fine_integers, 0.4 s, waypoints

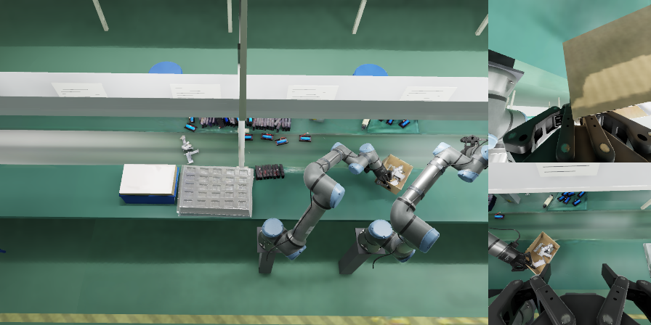R 307 -655 510, 46 1 -89, 0 -100 -1, 87. L 293 -420 169, -48 -58 -66, 71 -70 10, 7. Camera -759 472 2286, 50 0 -87, 1 -100 1
30689,-65458,50974,-30374,69,-7456,8739,29343,-42029,16887,23717,9226,-10097,712

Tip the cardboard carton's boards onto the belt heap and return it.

30678,-65471,50990,-30376,85,-7477,8741,26801,-25170,21578,23137,8831,-11306,698
